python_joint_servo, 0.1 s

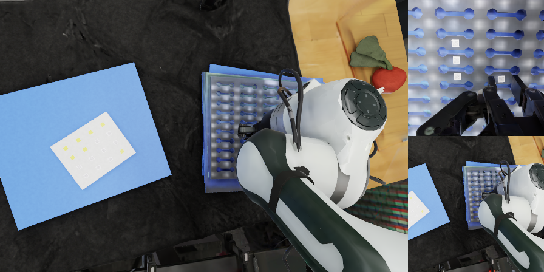R joints -9 20 3 -130 -3 149 -8, 525 -52 65, 0 0 -100, -10 100 0, 21. Camera 448 238 720, 10 -25 -96, 5 -96 26
arm.servo_j([-0.156, 0.342, 0.055, -2.274, -0.047, 2.605, -0.139])
arm.gripper.move(0.021)

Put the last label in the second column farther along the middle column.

arm.servo_j([-0.156, 0.349, 0.055, -2.265, -0.047, 2.603, -0.140])
